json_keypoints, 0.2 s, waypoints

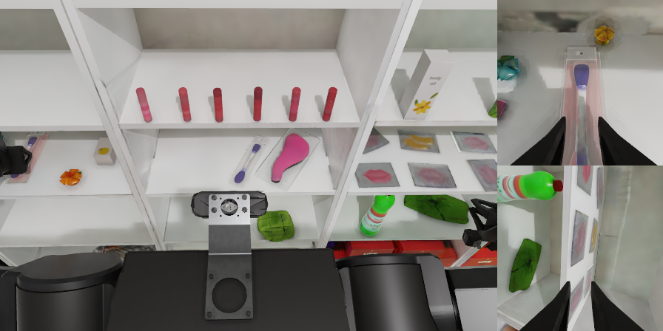R 283 -556 60, 91 19 -38, 37 8 92, 21. L 475 574 26, 77 3 -63, 5 -100 0, 33. Camera -144 -15 715, 65 -2 -76, -2 -100 1
{"right": {"points": [174.4, -578.2, 105.3, 275.4, -557.1, 40.7, 290.6, -554.0, 78.5]}, "left": {"points": [381.9, 569.4, 102.0, 476.1, 547.0, 26.3, 473.6, 600.1, 26.1]}}

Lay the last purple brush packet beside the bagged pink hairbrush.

{"right": {"points": [174.6, -578.2, 105.4, 275.3, -557.2, 40.4, 291.0, -554.0, 79.0]}, "left": {"points": [382.0, 569.2, 126.7, 477.7, 551.6, 53.1, 475.6, 595.5, 53.0]}}
